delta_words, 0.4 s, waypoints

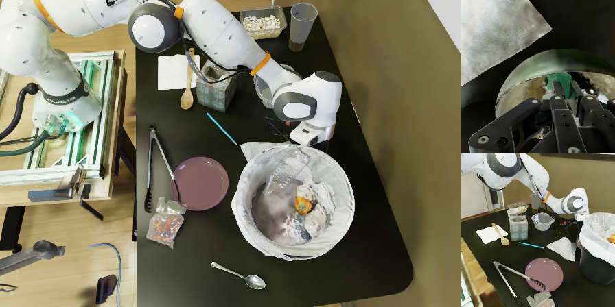R 244 958 395, -1 88 -47, 99 -3 -9, 13. Camera 994, 0 89 45, 100 0 0

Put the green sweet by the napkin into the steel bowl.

R left 2 up 2 tipaway 0 open 13
